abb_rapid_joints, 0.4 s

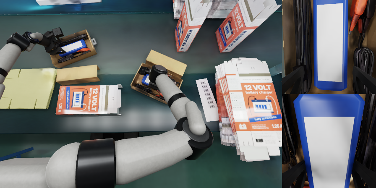R joints -41 68 -58 -97 6 39 -52, 399 -368 44, -1 1 -100, 90 -43 -1, 64. L joints -46 19 -32 -50 -13 19 -58, 629 204 79, 27 -32 -91, -91 -39 -14, 73. Camera 130 -278 788, 26 0 -96, -1 -100 -1
T_ROB_R: MoveAbsJ [-41.2,67.6,-58.1,-97.4,5.5,39.0,-51.7], vmax, fine, tool0;
T_ROB_R: g_MoveTo 63.9;
T_ROB_L: MoveAbsJ [-46.0,19.4,-31.5,-49.5,-12.7,18.5,-58.2], vmax, fine, tool0;
T_ROB_L: g_MoveTo 73.2;

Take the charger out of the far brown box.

T_ROB_R: g_MoveTo 52.1;
T_ROB_L: MoveAbsJ [-44.7,16.2,-27.9,-44.8,-17.5,15.4,-57.9], vmax, fine, tool0;
T_ROB_L: g_MoveTo 74.8;
